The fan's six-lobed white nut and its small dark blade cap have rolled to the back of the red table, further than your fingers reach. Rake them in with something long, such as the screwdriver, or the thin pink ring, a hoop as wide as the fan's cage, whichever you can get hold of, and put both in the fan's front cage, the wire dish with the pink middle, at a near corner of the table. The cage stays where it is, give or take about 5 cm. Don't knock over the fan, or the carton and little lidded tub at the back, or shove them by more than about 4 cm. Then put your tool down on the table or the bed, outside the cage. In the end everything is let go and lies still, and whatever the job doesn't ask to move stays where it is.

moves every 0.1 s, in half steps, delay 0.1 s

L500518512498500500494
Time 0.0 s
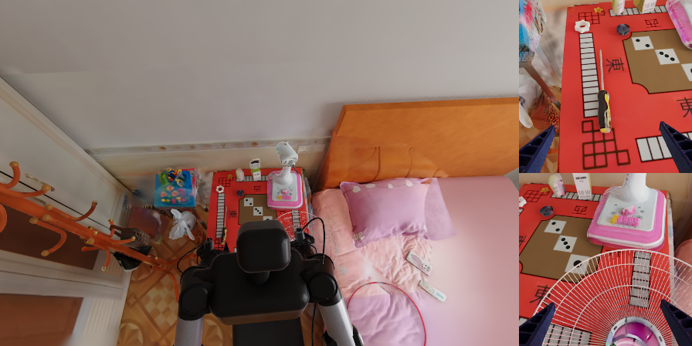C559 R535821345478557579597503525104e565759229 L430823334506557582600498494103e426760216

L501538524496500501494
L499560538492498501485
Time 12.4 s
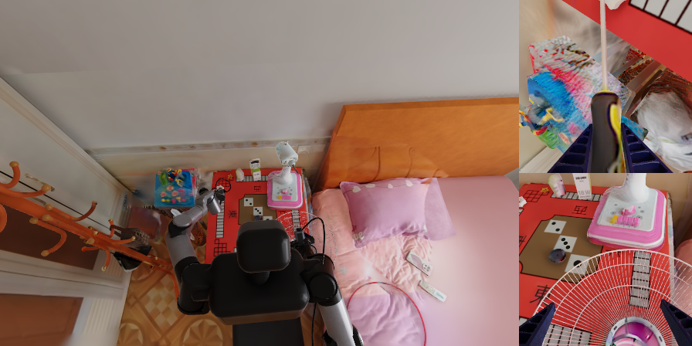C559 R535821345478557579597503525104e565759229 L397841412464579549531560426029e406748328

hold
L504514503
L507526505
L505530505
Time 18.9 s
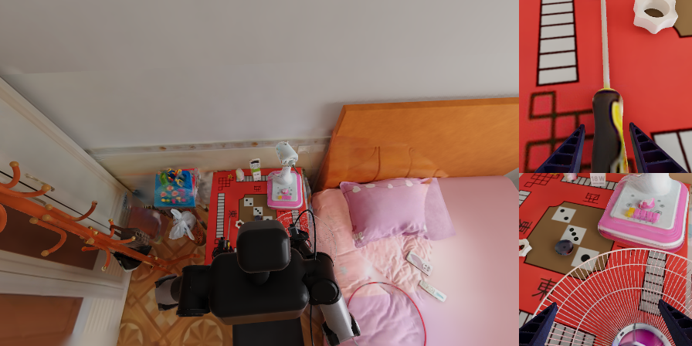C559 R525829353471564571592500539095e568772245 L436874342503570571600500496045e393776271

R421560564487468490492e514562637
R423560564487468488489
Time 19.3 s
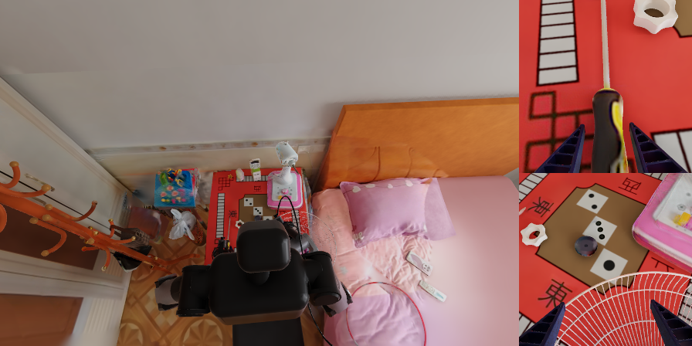C559 R508842366460574555580499560081e568783273 L436874342503570571600500496045e393776271

R424562566487468488492
R428564557487470490490
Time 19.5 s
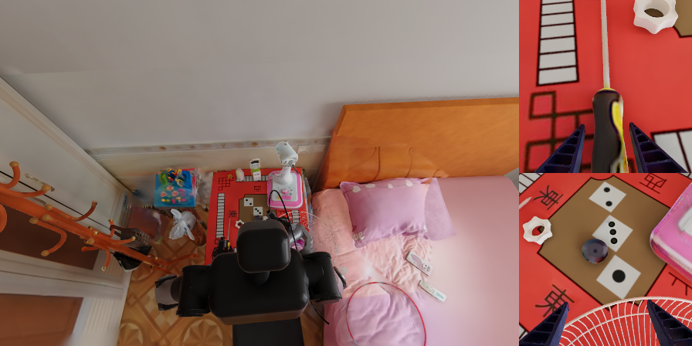C559 R502847371458577548575499567076e566784284 L436874342503570571600500496045e393776271

R440566552487474488494
R452568540493486493500
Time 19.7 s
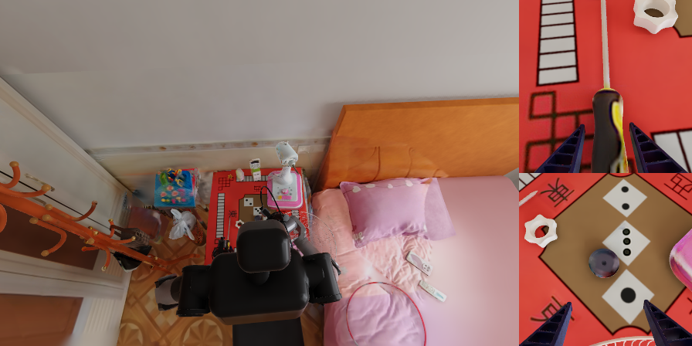C559 R493856378456581538565500576069e559784299 L436874342503570571600500496045e393776271

R463568533e456488559
R478564515e470488542
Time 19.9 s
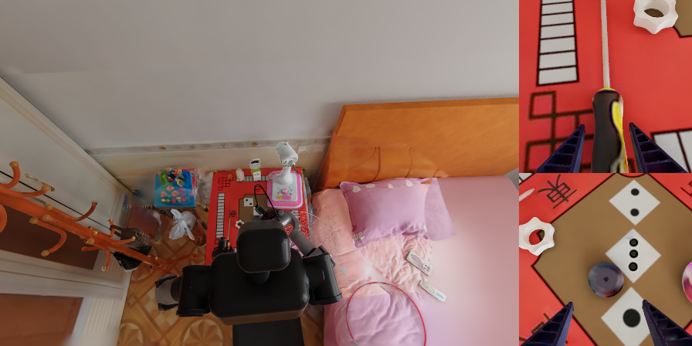C559 R490861381456581538564500577069e555783304 L436874342503570571600500496045e393776271

R484548514
R491526507
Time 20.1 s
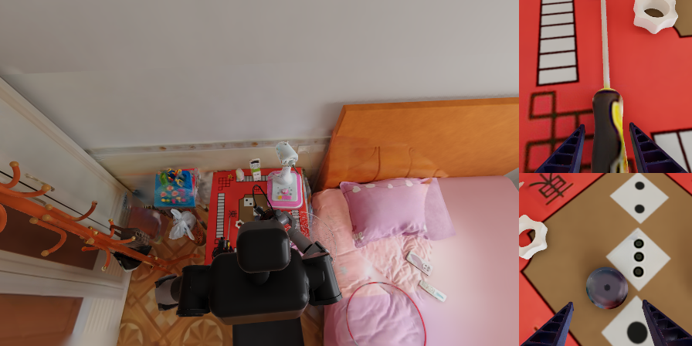C559 R487868383456582537564500577069e552782309 L436874342503570571600500496045e393776271

R498508502
hold
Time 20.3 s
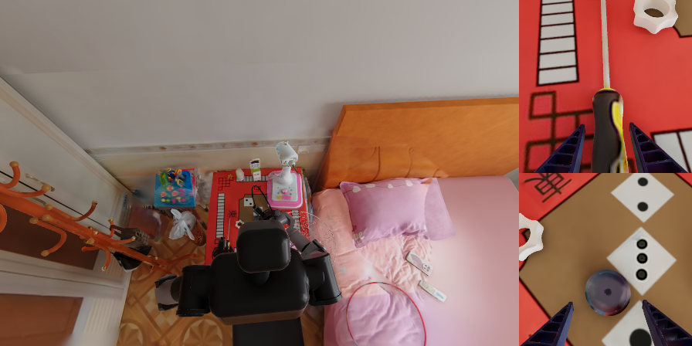C559 R487869384456582537564500577069e551782310 L436874342503570571600500496045e393776271

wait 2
R494510503
R491518505
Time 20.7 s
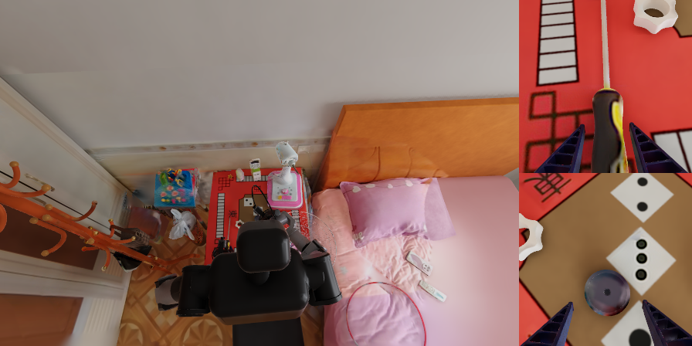C559 R487869384456582537564499577069e550782310 L436874342503570571600500496045e393776271

R491518505
R495514503e497490520
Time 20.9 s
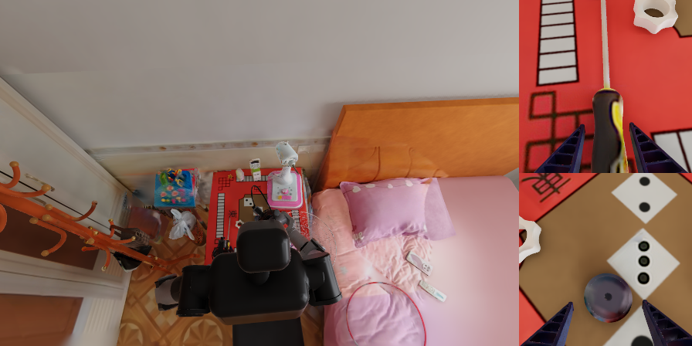C559 R486871385456582537564500577069e549781312 L436874342503570571600500496045e393776271

R495510503e501490520
R499510504
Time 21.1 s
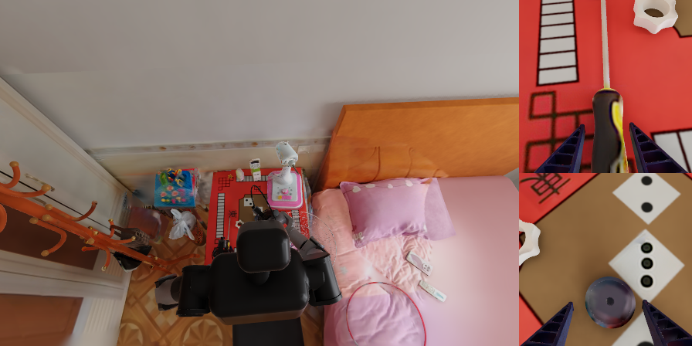C559 R485872385456582537564500577069e548780313 L436874342503570571600500496045e393776271

R497510504
R494510503
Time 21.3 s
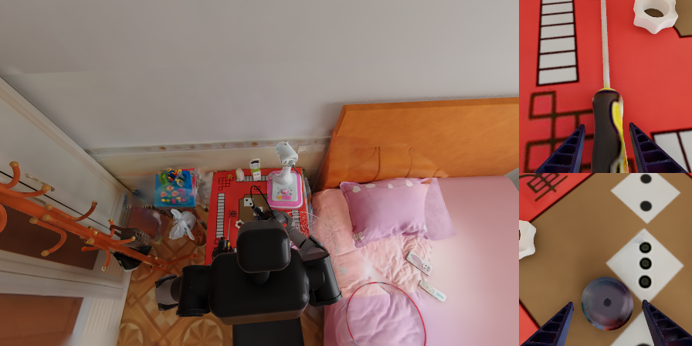C559 R485873385456582537564500577069e548780314 L436874342503570571600500496045e393776271

R494510503
R496508501
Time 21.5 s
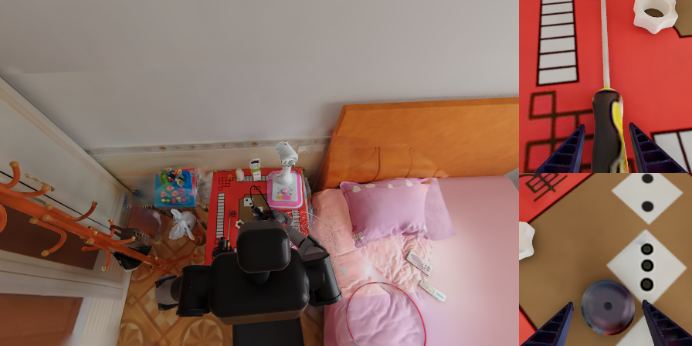C559 R484874386456582537564500577069e546779315 L436874342503570571600500496045e393776271

R498504500500498500460e502492512
R500500500500498500460e507494511
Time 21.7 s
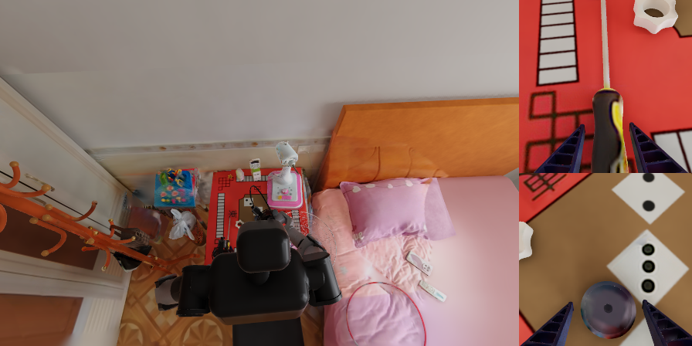C559 R483875386456582537564500577055e546779316 L436874342503570571600500496045e393776271

R504500503500498500460
R500502500500500500460
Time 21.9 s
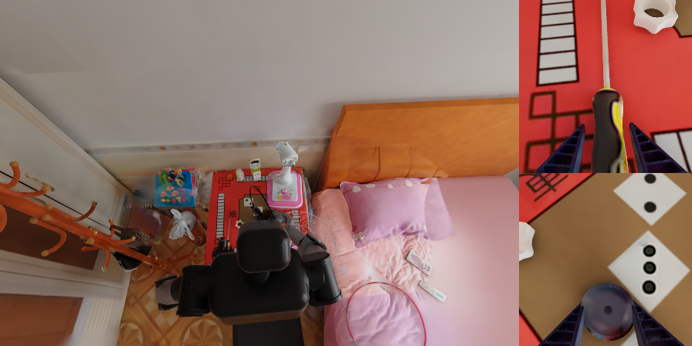C559 R484875386455582537564500577046e546779317 L436874342503570571600500496045e393776271

R504502501500500500460
R502500498498500500460
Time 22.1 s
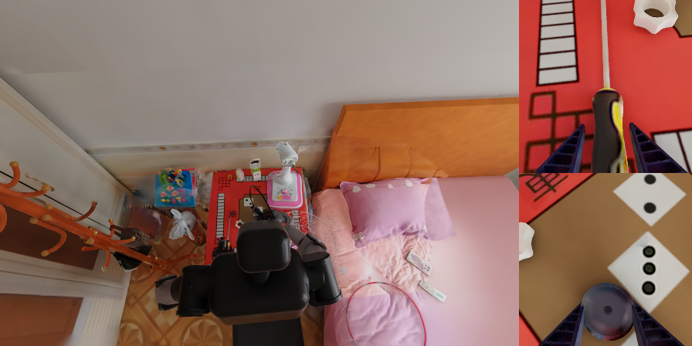C559 R484875386455582537563500578046e546778317 L436874342503570571600500495045e393776271

hold
hold
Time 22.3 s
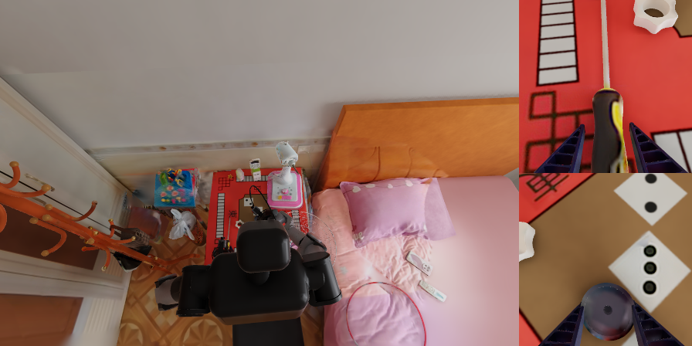C559 R484875386456582536563500577046e546778317 L436874342503570571600500495045e393776271

hold
hold
hold
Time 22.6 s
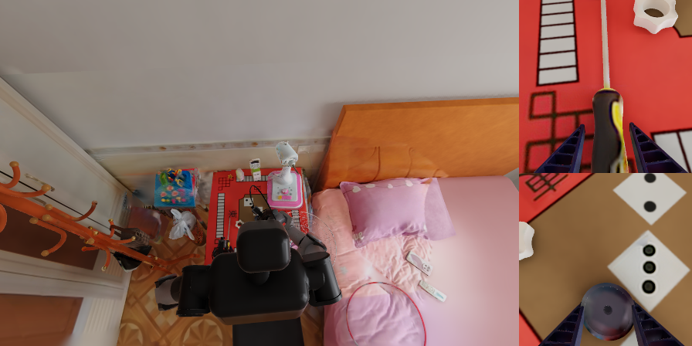C559 R484875386456582536564500577046e546778317 L436874342503570571600500495045e393776271

hold
R504476499
R508452497
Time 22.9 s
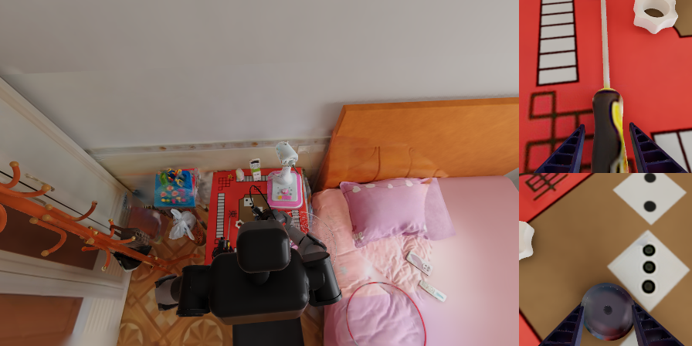C559 R485874386456582536563500577046e547778317 L436874342503570571600500495045e393776271

R519424491502504502490
R532408484502508502490
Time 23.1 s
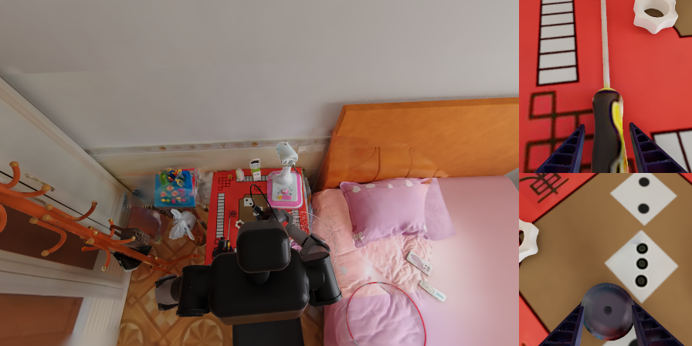C559 R487866385457583536565500576046e555779314 L436874342503570571600500495045e393776271

R556414477502514502490
R570426473501518504490
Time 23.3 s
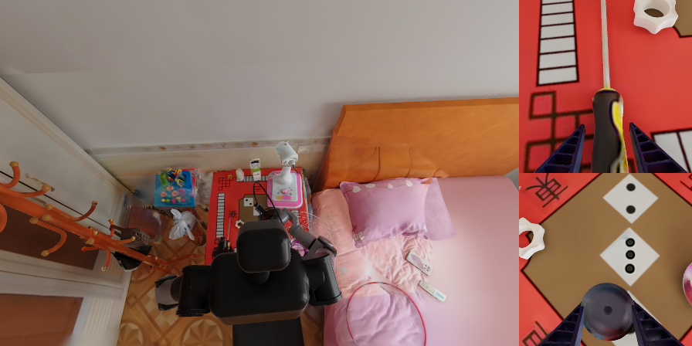C559 R493857383459583539568500573046e563779310 L436874342503570571600500495045e393776271

R590456464502518502490
R596476463502516502490
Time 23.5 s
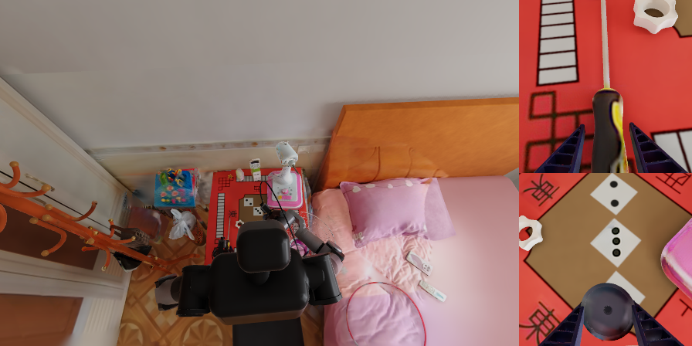C559 R503852379461582542573500568046e571778304 L436874342503570571600500495045e393776271

R598502459500516502490
R598512463502516500490
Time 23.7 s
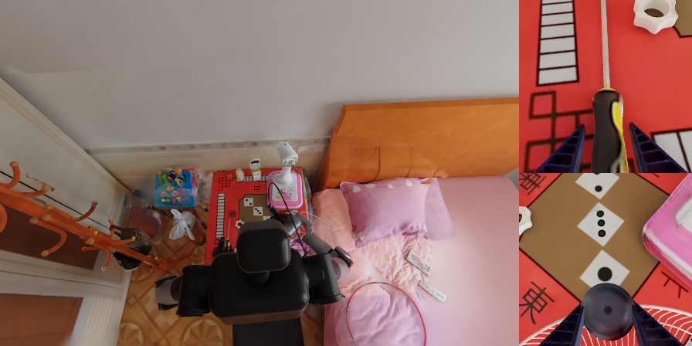C559 R511852376463582543576500565046e577777299 L436874342503570571600500495045e393776271

R588530463500510500490
R577542470
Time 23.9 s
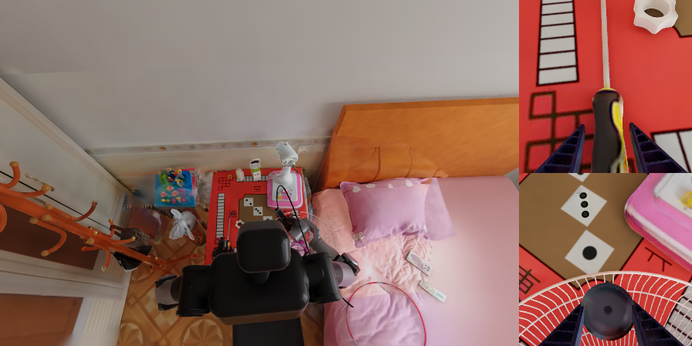C559 R522855371465582545579500561046e583775291 L436874342503570571600500495045e393776271

R574552474
R572558474
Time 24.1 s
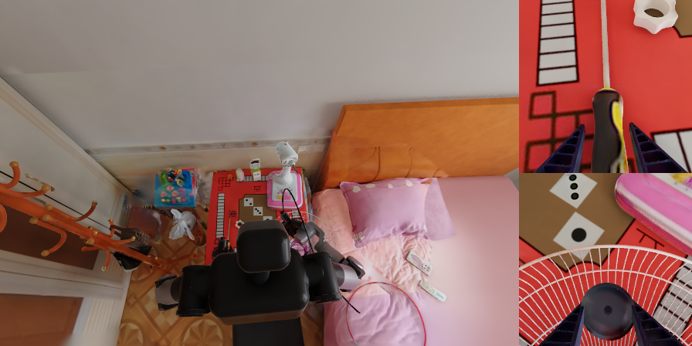C559 R530860369464581546579500561046e586773288 L436874342503570571600500495045e393776271

R558554476
R545548478
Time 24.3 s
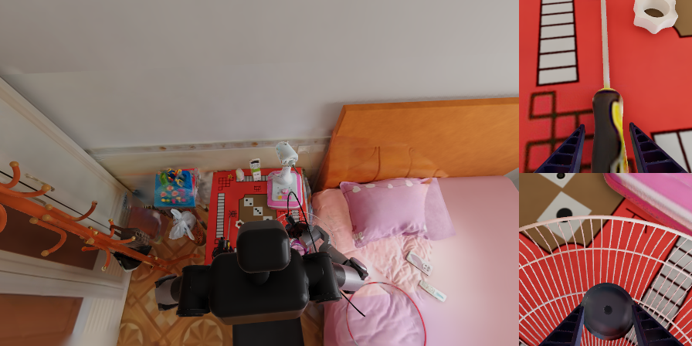C559 R536865366465582546579500561046e588772287 L436874342503570571600500495045e393776271

R530536486
R524532489
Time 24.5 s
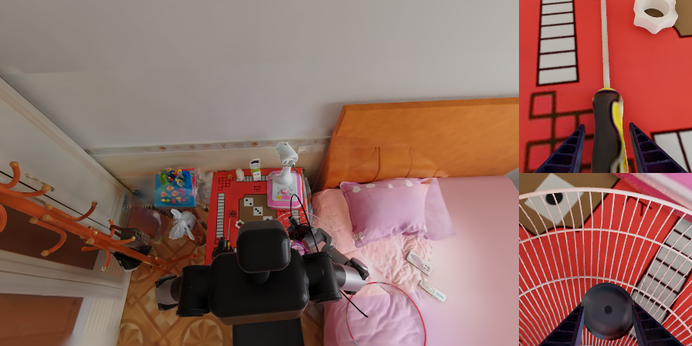C559 R540869365465582546579500561046e589771287 L436874342503570571600500495045e393776271

R509516495500500500519
R502504500500500500519
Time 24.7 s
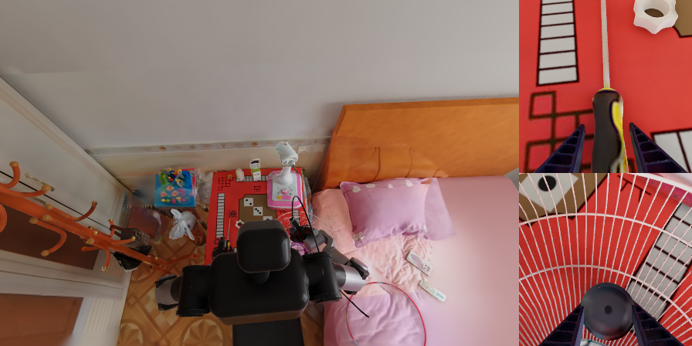C559 R541872364465582545579500561047e589771287 L436874342503570571600500495045e393776271

R497498504500500500516
hold
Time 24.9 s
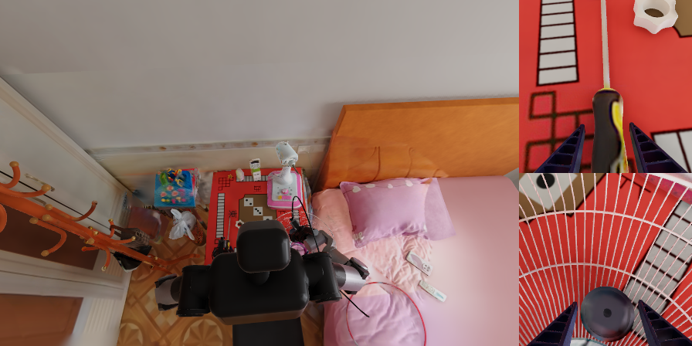C559 R541872364465582545579500561063e589771287 L436874342503570571600500495045e393776271

hold
hold
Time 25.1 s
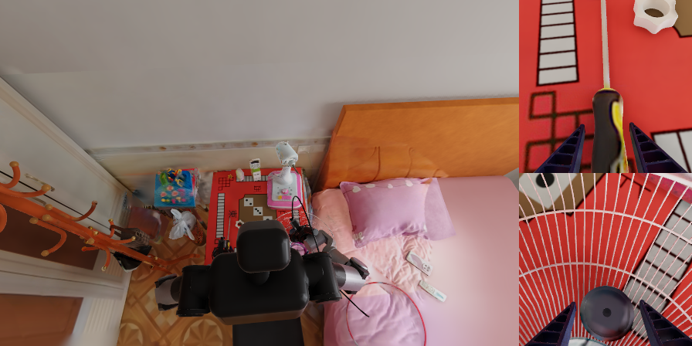C559 R541872364465582545579500561063e589771287 L436874342503570571600500496045e393775271

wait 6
R500480500 L501480504
R500458500 L503460506
R517440494 L518442529496504499500
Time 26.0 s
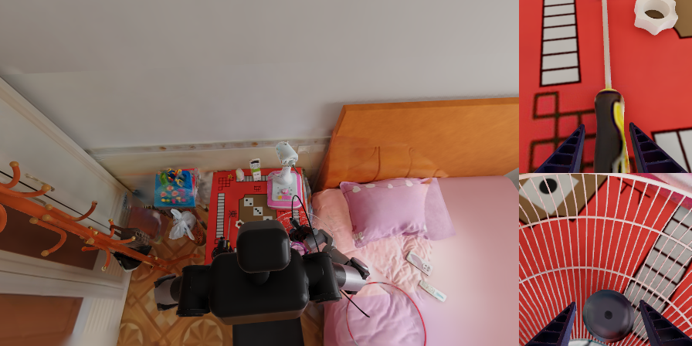C559 R540867364465582545579500561063e591769286 L436871342503571571600501495045e391774272

R530428488 L530436546492506499500
R551430481 L546450577488510498512
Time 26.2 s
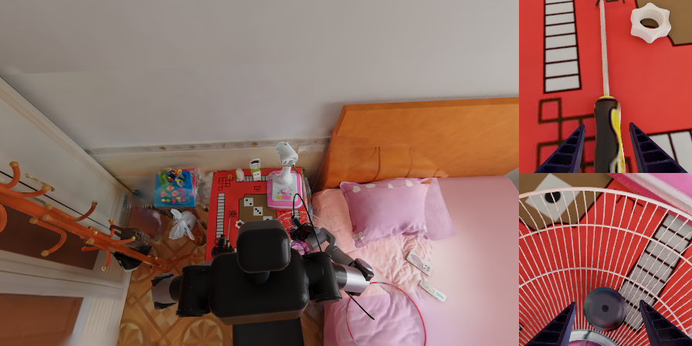C559 R544860364465582545580500561063e595765284 L438865345504574567600501493045e389772276

R564434476 L554474590484512502512
R574438472 L555484600486512502514
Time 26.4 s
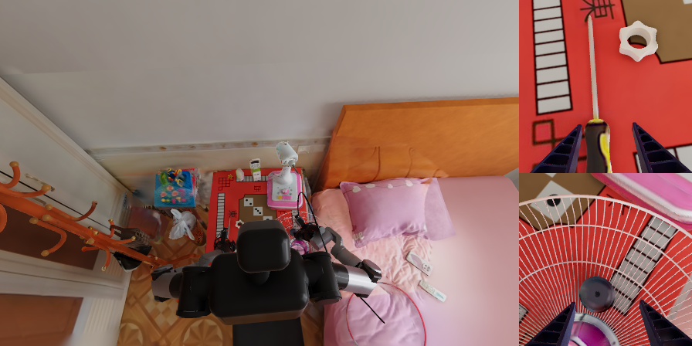C559 R550853361465582545580500561063e601757282 L443863353506579561599501489056e390771285

R572438474 L550496594484512502509
R566444475 L540510580490508501506
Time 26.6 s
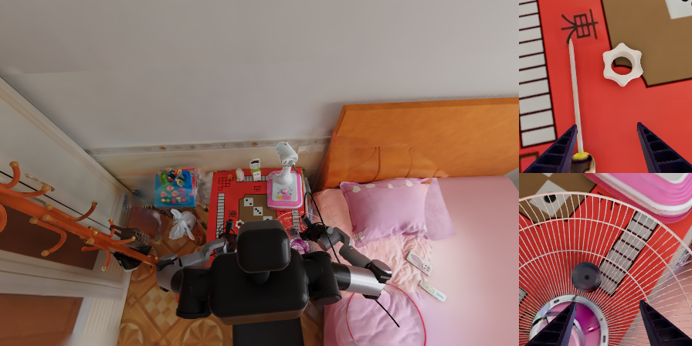C559 R558846359465582546580500561063e606748281 L448864362508583555599500485064e394771295

R560450478 L533520569498504500500
R543464482 L520528543
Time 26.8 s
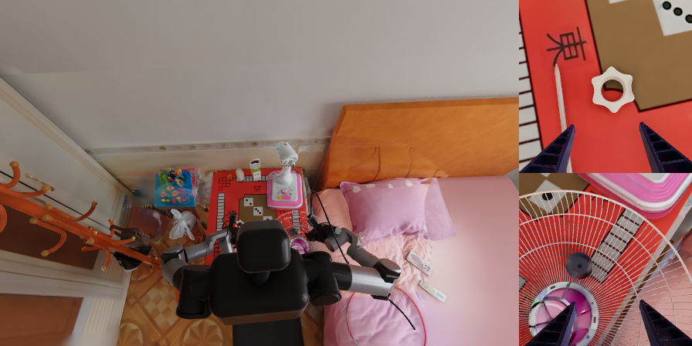C559 R562841358465582546580500561063e609741281 L451865368510584554599500483065e398771300

R532476484 L514524532
R515490490 L508514515
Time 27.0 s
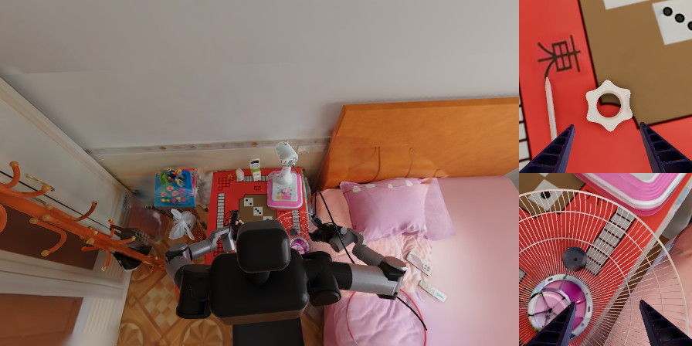C559 R567837356465582546579500561063e612733281 L453868372509584554599500483065e402773303

R509498495 L503502506
R503502496 L504498503
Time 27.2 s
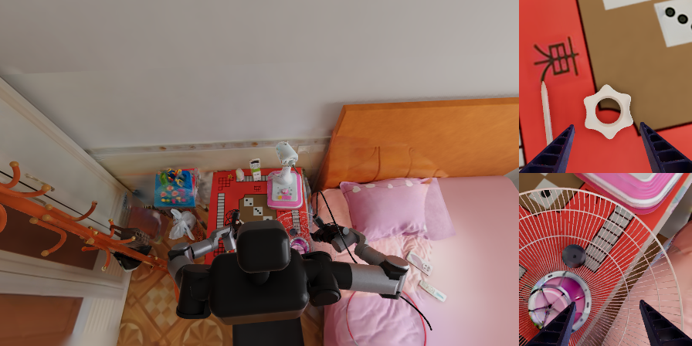C559 R567837356465582546579500561063e612732281 L453869373509584554599500483065e403773304

R503502496 L504498503
R503502496 L504498503
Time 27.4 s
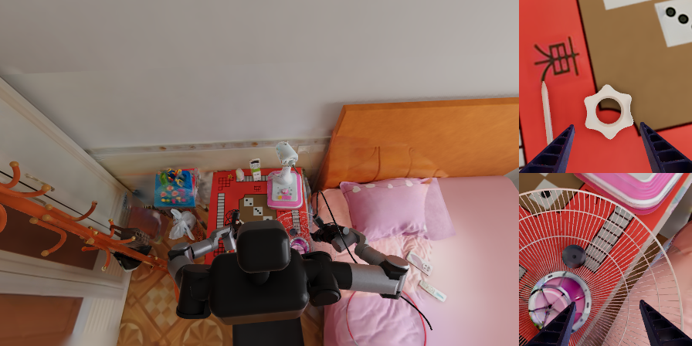C559 R567837356465582545579500561063e612732281 L454869373509584554599500483065e403773304

R503502496 L504498503
R503502496 L504498501
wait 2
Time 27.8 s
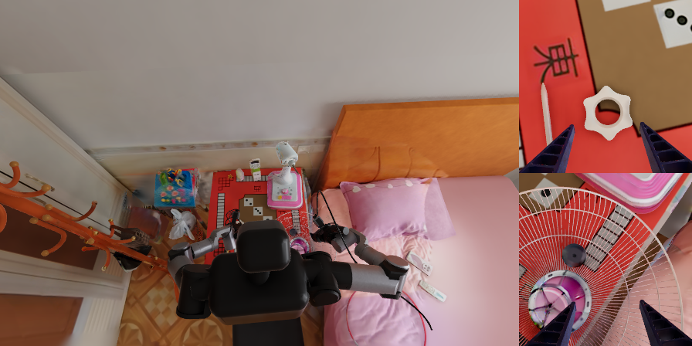C559 R568837355465582545579500561063e612731281 L454869373509584554599500483065e404773304

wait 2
L503510506
L503518510
L499518510
